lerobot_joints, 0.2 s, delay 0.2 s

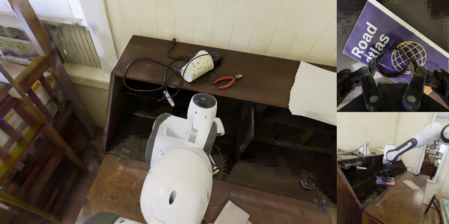R joints -15 36 6 -97 -5 134 19, 669 -112 39, 0 0 -100, -43 -90 0, 61. Camera 265 -81 866, 58 11 -81, 19 -98 0
{"j1.pos": -14.9, "j2.pos": 36.4, "j3.pos": 6.2, "j4.pos": -96.5, "j5.pos": -4.8, "j6.pos": 133.5, "j7.pos": 19.2, "grip.pos": 69}

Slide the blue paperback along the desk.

{"j1.pos": -14.9, "j2.pos": 35.5, "j3.pos": 6.2, "j4.pos": -96.0, "j5.pos": -4.7, "j6.pos": 132.2, "j7.pos": 19.7, "grip.pos": 71}
